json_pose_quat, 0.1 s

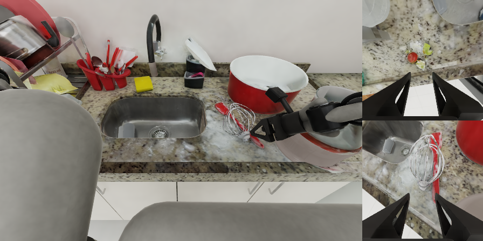R 409 -189 86, 44 43 -79, 47 -86 -20, 55. L 358 446 72, 13 -2 -99, -21 -98 0, 47. Base. Camera 63 60 476, 71 0 -71, 1 -100 0
{"right": {"position": [0.409, -0.189, 0.086], "rotation": [0.169, -0.923, -0.206, -0.276], "gripper": 0.055}, "left": {"position": [0.358, 0.446, 0.072], "rotation": [0.005, 0.993, -0.103, 0.065], "gripper": 0.047}, "base": [0.000, 0.000, 0.000]}

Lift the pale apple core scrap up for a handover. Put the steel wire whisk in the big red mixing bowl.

{"right": {"position": [0.399, -0.192, 0.071], "rotation": [0.171, -0.932, -0.155, -0.280], "gripper": 0.056}, "left": {"position": [0.356, 0.448, 0.063], "rotation": [0.001, 0.994, -0.092, 0.056], "gripper": 0.048}}
